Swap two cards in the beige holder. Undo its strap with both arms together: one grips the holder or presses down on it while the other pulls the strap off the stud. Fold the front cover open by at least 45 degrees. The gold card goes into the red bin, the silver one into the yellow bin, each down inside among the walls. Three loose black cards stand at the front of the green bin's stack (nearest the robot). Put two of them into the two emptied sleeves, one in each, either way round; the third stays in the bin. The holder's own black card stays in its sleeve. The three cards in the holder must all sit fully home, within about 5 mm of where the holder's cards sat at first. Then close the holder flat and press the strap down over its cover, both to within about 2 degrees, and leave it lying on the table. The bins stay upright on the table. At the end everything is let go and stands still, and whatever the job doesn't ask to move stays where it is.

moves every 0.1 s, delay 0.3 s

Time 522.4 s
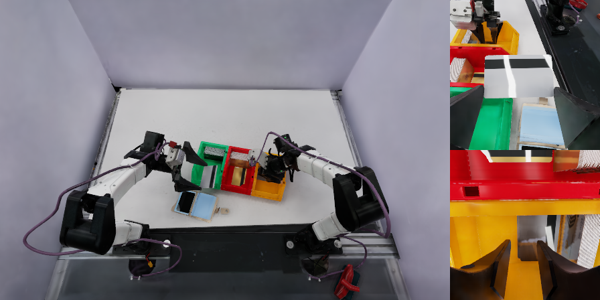C559 R543730357453587515518493598031 L483693338598510485485500401085

R499505501
R499506502
R499507502501501499500
R498509502
R498510502
R500512502
R500514501
R501515500
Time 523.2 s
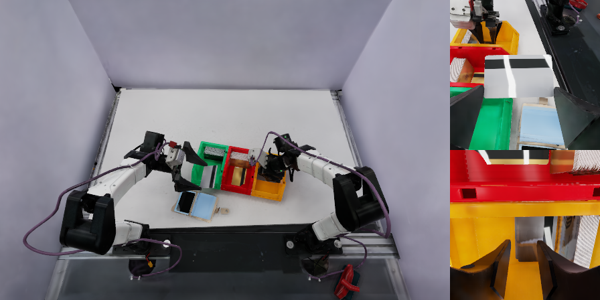C559 R542730358452586516519492598031 L483693338598510485485500401085

R501515498
R502515497
R502514497
R502514496
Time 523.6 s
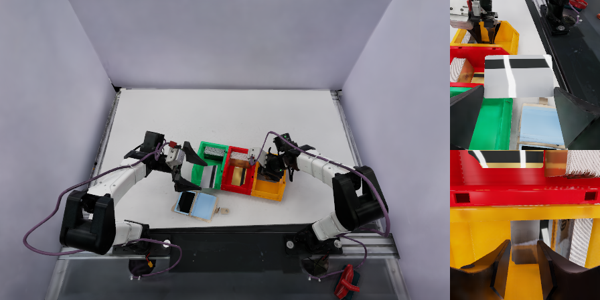C559 R542730359452586517519490598031 L483693338598510485485500401085

R502514496498501498500
R503513495498501498500
R502508497
R500503499
